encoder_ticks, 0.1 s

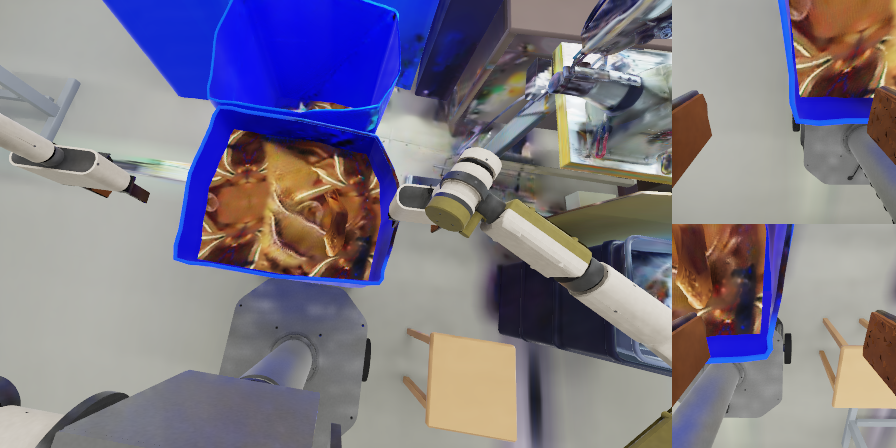R joints 14 49 -103 -78 -96 -119, 460 -287 195, 2 0 -100, 3 -100 0, 84. L joints -20 34 -110 -106 102 -57, 416 386 223, 0 0 -100, 2 -100 0, 84. Camera 260 -132 816, 26 4 -96, 16 -99 0
2211,2605,877,1158,955,696,84,1821,2432,793,840,3205,1404,84

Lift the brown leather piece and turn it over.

2156,2720,957,1121,979,715,83,1821,2432,793,840,3205,1404,84
